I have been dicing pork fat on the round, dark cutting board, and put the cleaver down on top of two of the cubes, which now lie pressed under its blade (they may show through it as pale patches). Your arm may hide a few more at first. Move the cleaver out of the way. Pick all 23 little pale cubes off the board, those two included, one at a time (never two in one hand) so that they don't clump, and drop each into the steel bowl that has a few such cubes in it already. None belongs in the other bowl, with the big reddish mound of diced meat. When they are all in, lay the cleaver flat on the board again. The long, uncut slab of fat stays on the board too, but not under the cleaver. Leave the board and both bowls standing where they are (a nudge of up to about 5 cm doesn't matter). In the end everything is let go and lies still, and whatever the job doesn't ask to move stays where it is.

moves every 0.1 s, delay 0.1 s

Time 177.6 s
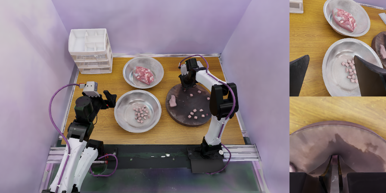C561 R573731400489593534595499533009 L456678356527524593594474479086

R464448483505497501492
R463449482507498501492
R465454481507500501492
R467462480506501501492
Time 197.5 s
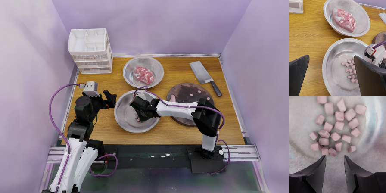C561 R505731349481590539588498548033 L456678356527524593594474479086

R505477500499508500500
R512463501499512501500
R516451503500514503500
R525450503501515503500
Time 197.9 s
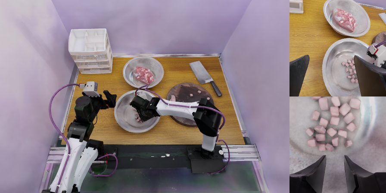C561 R508727348486591538590496543033 L456678356527524593594474479086

R531456503500516502500
R538467504499517501500
R542476504499517500500
R544482503499516500500
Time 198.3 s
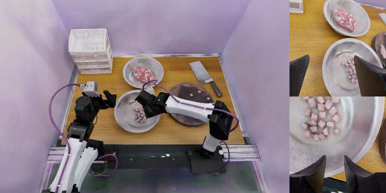C561 R517715348488591541595498532033 L456678356527524593594474479086

R547489501499516499500
R550497500497516498500
R550501500497516498500
R550504500497515498500
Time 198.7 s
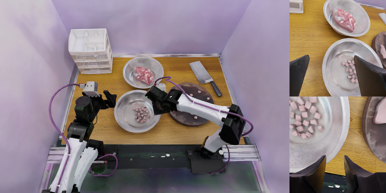C561 R530709349493590542598499518033 L456678356527524593594474479086

R549505499498515499500
R548506499498515499500
R547508499498515499500
R546510499498514499500
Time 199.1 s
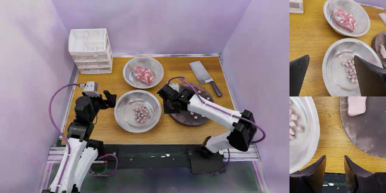C561 R545709349499591542600499504033 L456678356527524593594474479086

R545512499498514499500
R544513498498514499500
R543514499497513499500
R542516499497513499500
